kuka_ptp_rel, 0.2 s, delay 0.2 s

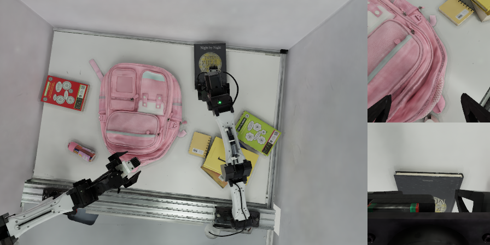R joints 19 151 149 -65 5 9, 563 -222 83, 38 3 -92, -15 99 -3, 87. L joints -61 82 53 -24 -10 -5, 209 87 140, 44 -44 -78, -77 -63 -8, 96. Camera 357 -126 1174, 4 1 -100, 10 -99 -1

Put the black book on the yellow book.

R: PTP_REL {A1 0.02, A2 0.50, A3 -0.92, A4 1.07, A5 0.04, A6 0.02}
R: GRIP(87.7)
